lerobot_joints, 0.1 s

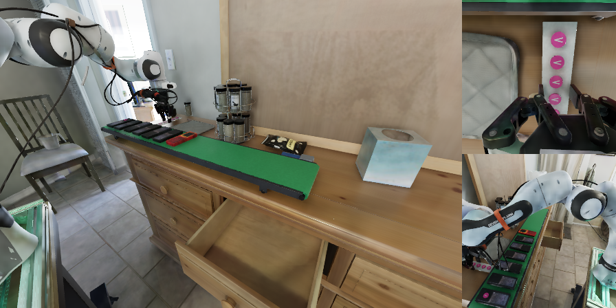R joints 28 50 5 -65 -6 115 20, 659 389 30, 0 -2 -100, -24 97 -2, 44. Camera 250 -611 335, 59 66 -47, 73 -68 -4
{"j1.pos": 27.9, "j2.pos": 49.7, "j3.pos": 4.6, "j4.pos": -65.4, "j5.pos": -5.6, "j6.pos": 114.8, "j7.pos": 20.1, "grip.pos": 50}

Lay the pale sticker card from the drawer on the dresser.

{"j1.pos": 28.3, "j2.pos": 49.8, "j3.pos": 3.7, "j4.pos": -65.3, "j5.pos": -3.7, "j6.pos": 115.2, "j7.pos": 19.1, "grip.pos": 5}
